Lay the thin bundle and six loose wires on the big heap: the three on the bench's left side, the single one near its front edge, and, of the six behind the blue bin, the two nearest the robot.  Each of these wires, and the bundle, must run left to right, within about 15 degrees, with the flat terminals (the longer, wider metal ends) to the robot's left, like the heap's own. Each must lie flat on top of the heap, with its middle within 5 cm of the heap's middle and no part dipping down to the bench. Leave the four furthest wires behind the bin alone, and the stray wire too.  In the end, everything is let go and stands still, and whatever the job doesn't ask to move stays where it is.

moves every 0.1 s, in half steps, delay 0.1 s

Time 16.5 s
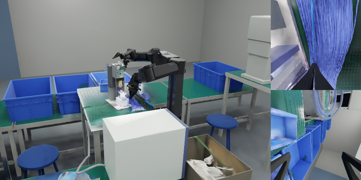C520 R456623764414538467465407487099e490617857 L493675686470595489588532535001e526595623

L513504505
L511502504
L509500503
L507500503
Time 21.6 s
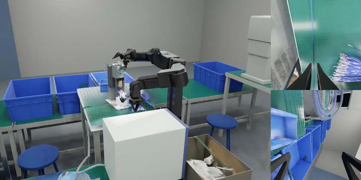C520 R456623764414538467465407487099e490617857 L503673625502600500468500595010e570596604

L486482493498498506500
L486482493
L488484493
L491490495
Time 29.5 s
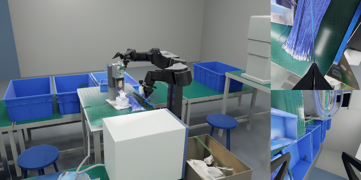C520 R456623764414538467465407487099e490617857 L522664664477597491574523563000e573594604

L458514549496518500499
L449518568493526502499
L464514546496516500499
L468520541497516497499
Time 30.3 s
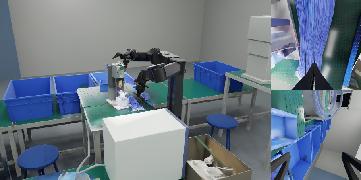C520 R456623764414538467465407487099e490617857 L506667680470595490585531542000e540592615

L473532520498506495499
L472532524498508495499
L476528519499508497499
L482526515
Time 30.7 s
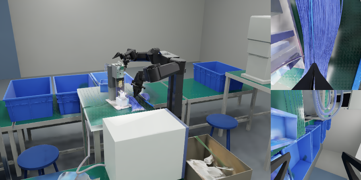C520 R456623764414538467465407487099e490617857 L500670683469595489587533538000e533593618

L489524513500502496499
L490522515500504496499
L490522515500506496499
L488522515499504497499
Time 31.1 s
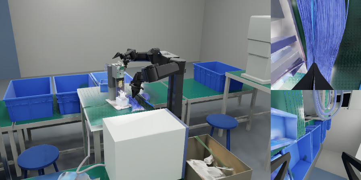C520 R456623764414538467465407487099e490617857 L498672684469594489587533536000e531594620

L490522515499504497499
L497520514500504496499
L498516510
L501516509
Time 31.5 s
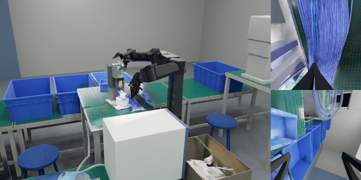C520 R456623764414538467465407487099e490617857 L496673685468594488588534534000e529594621

L503516510
L503514510
L505514510
L504510508
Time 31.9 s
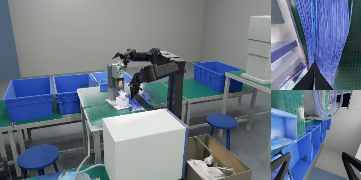C520 R456623764414538467465407487099e490617857 L495673685469594488588533534000e528594622

L501506503
hold
hold
hold
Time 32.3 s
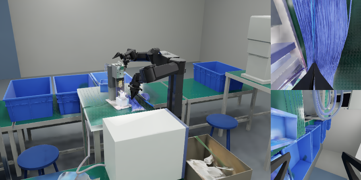C520 R456623764414538467465407487099e490617857 L496675685470595489588532534000e527595622

hold
L502498501500500500514
L502494501500500500509
L502484501500500500506
L499472502
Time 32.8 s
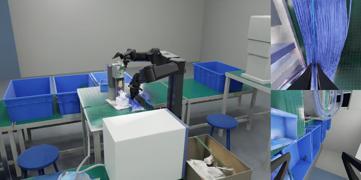C520 R456623764414538467465407487099e490617857 L496675686470595489589532534009e527595622

L521462512504498495500
L540452524508494490500
L534458523507498494500
L538472525507498494500e498470510
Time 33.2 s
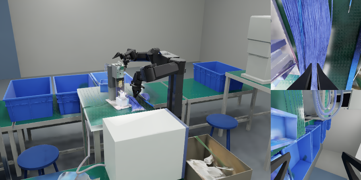C520 R456623764414538467465407487099e490617857 L503672688480598491590522538009e528594622

L546484526509494488500e491474514
L549486529506500489500
L531492514503500493500
L525496514505500493500
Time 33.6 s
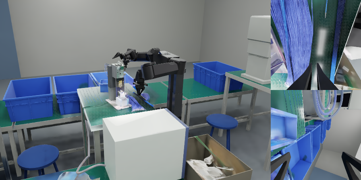C520 R456623764414538467465407487099e490617857 L510670693488599495590513543009e526591624

L525498514505496493500e492488510
L530500517505498493500e489488513
L527498512502502494500
L519496507501500496500
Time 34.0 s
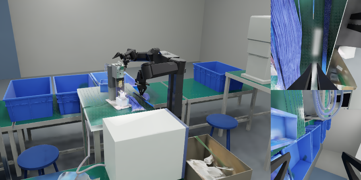C520 R456623764414538467465407487099e490617857 L515671696494600498589506545009e524591626

L517496506501500496500
L516496508501500496500
L518498509503500497500
L520500510504500495500e495494507
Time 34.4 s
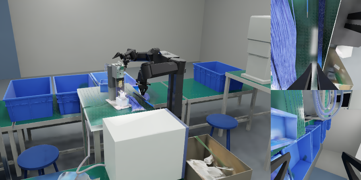C520 R456623764414538467465407487099e490617857 L517671696497600498589504546009e524591626

L516498508e495490507
L506494502
L501494498
L501494498
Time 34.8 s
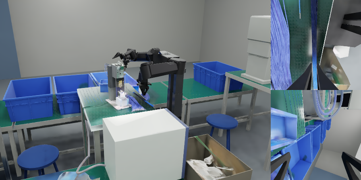C520 R456623764414538467465407487099e490617857 L520672698500600500589500547009e522592627

L501494498
L499494497
L498494499
hold
hold
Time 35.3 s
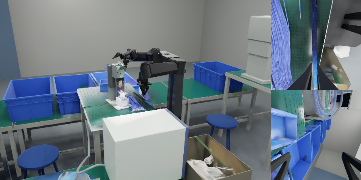C520 R456623764414538467465407487099e490617857 L520671698499600500589501546009e523591627

hold
hold
L494516511500500500518
L489530519500498500518
L492540522499500497511
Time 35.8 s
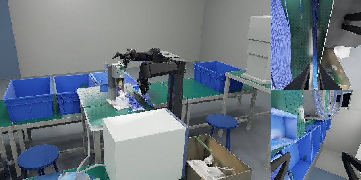C520 R456623764414538467465407487099e490617857 L519671699498600500588502547020e522591628

L499534515
L499530508
L496528505
L500532504e492542499
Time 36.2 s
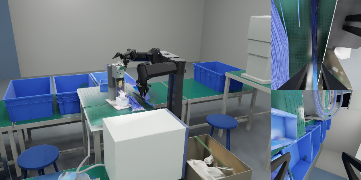C520 R456623764414538467465407487099e490617857 L518676701498600499589502546026e517595632

L500528504e495544496
L504526506
L499520504
L497520501
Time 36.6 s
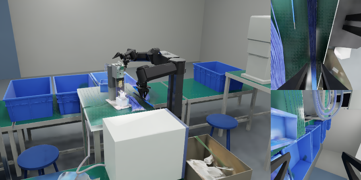C520 R456623764414538467465407487099e490617857 L518680701499600499589501546026e516599632

L499522502
L502520501
L504514501e502524494
L501512503e502522494
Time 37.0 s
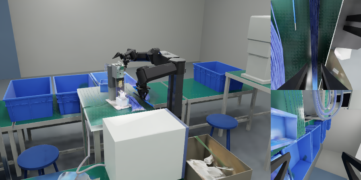C520 R456623764414538467465407487099e490617857 L518681701499600499589502547026e516601632

L503512503
L501510503
L503510503
L503510503
L501510503
L503510503
L501510503
L503510503
L503510503
L503510503
L503506503503498497474
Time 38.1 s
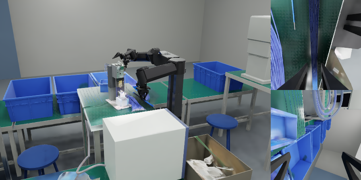C520 R456623764414538467465407487099e490617857 L518681701499600498589502546026e515602632

L503502503503498499474
L496500499500496500486
L496500499500498500494
L494492500502498501494
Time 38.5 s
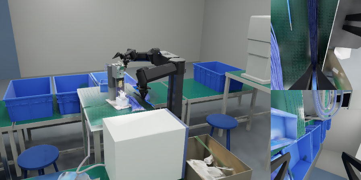C520 R456623764414538467465407487099e490617857 L519681702499600499589501546006e515602632

L494484500502498501494
L497472501499514502494
L501462498498530506494
L493470497499518508494
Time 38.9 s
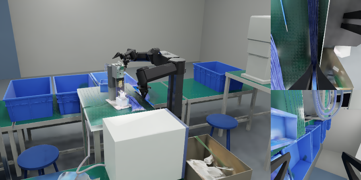C520 R456623764414538467465407487099e490617857 L520679702501600499592499539006e516601632

L493484497500504504494
L496494499
L494494498
L494496498
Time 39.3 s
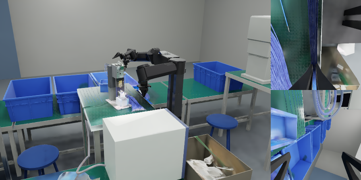C520 R456623764414538467465407487099e490617857 L520677702499600499594501533005e516597632

L494496498
L496496499
hold
hold
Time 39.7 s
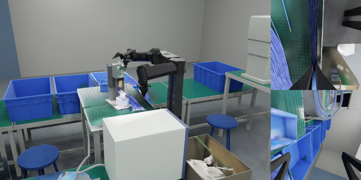C520 R456623764414538467465407487099e490617857 L519676702499600499594501534005e517597631

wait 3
L503490499499516504495
L508482501498532506495
L509480499498538506495
L515486501497538503495
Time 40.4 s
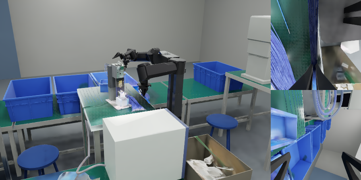C520 R456623764414538467465407487099e490617857 L520674702496600499598504520005e517594631

L514490503497538503495
L516492504496540500495
L518494503496540500495
L515496506495542502495
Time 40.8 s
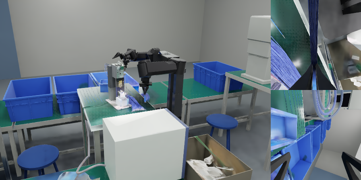C520 R456623764414538467465407487099e490617857 L522671702494600499600506497005e518590632

L519498507493542502495
L519498507493542502495
L521500506494542500495e483496522
L518500504494542500495e485498518
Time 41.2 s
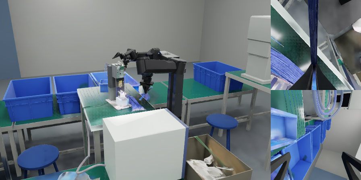C520 R456623764414538467465407487099e490617857 L524670703491600498594508466005e516586636

L518500509496542499495
L517498513496542500495
L514498509495542502495
L512496509495544502495
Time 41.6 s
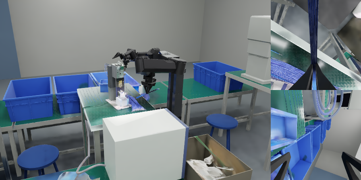C520 R456623764414538467465407487099e490617857 L527670703490599496581506441005e514585638

L511496506496542500495
L508496507496542500495e483500523
L504496506495542502495e483504522
L501500509495542502495
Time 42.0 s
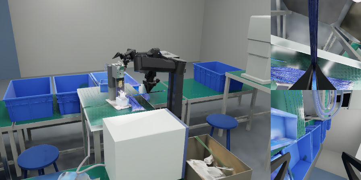C520 R456623764414538467465407487099e490617857 L528669703488599495560504420005e512583642

L500502506494540498495
L496502505494540498495
L487502501495538502495
L485502501493540502495e486520508
